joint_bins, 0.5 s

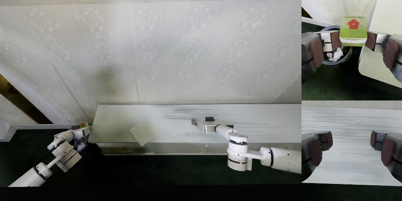R joints 124 -55 5 99 -3 -64 -94, 586 -343 98, 64 -1 -77, -1 -100 1, 101. L joints -77 -73 124 -105 28 66 -60, 555 504 53, 57 23 -79, 24 -96 -10, 54. Torso joints 193. Base. Camera 62 -3 983, 63 1 -78, -1 -100 -2

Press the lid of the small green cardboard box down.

128 128 128 128 128 128 128 254 131 131 121 127 126 125 123 132 128 128 128 128
